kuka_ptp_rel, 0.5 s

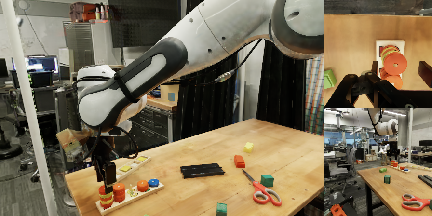R joints 5 29 14 -97 -9 125 122, 649 191 73, 1 0 -100, 98 -18 1, 60. Camera 123 459 447, 70 -67 -25, -70 -71 -2

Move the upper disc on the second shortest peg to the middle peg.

PTP_REL {A1 -5.13, A2 -5.10, A3 -1.24, A4 -7.49, A5 1.71, A6 2.75, A7 -6.54}
GRIP(60.0)
